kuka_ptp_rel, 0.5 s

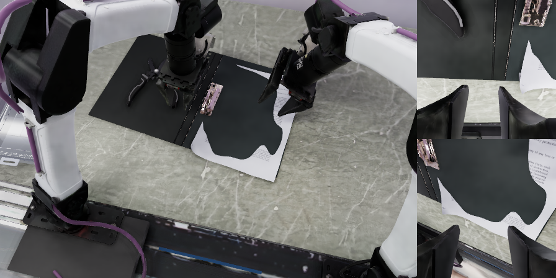R joints 26 115 87 -47 -23 35, 332 -53 94, 6 46 -89, -10 -88 -46, 54. L joints -26 110 84 -61 -3 -18, 298 158 80, 5 3 -100, -14 -99 -3, 33. Camera -111 -5 712, 46 10 -88, 22 -97 0

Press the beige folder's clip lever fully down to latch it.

R: PTP_REL {A1 7.83, A2 18.72, A3 25.26, A4 -15.08, A5 11.48, A6 5.55}
R: GRIP(54.1)
L: PTP_REL {A1 -0.77, A2 -4.93, A3 -15.40, A4 11.26, A5 -0.30, A6 -0.89}
L: GRIP(8.9)
